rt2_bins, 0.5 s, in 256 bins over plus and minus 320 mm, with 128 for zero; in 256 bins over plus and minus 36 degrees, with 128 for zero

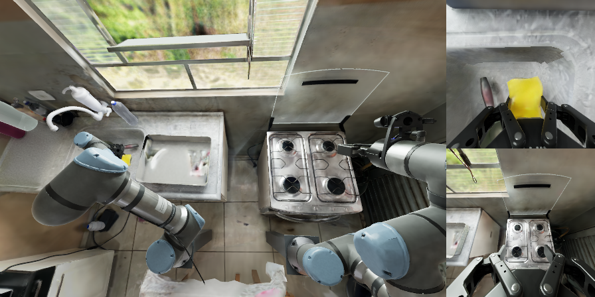R 369 -362 533, 49 1 -87, -1 -100 -1, 87. L 462 719 85, -1 1 -100, -100 0 1, 68. Camera 145 -1 1083, 37 9 -93, 3 -100 -8

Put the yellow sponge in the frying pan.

0 128 128 128 128 128 128 1 128 128 117 128 128 128 175
